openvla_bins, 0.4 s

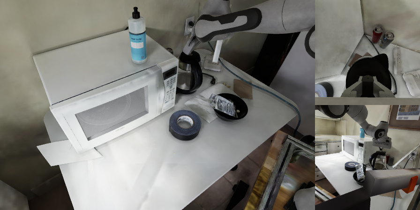R 172 -283 966, -28 51 81, 55 -61 57, 0. Camera 764, 0 -68 -73

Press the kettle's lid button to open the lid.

128 135 135 128 128 128 0
